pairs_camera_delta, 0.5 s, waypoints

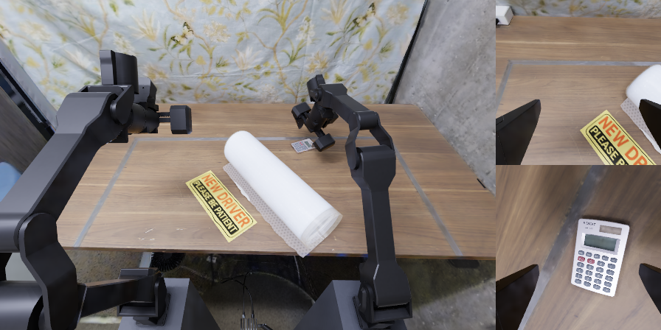R 222 -109 871, -3 37 93, 47 82 -31, 86. L -218 -105 584, 3 -11 99, 100 -1 -3, 86. Camera 623, -1 -68 -73

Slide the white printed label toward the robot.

R: position x=-2 y=-1 z=+5 rotation rx=+0.1 ry=-0.1 rz=+0.0 grip=-46 | L: position x=+0 y=+0 z=+0
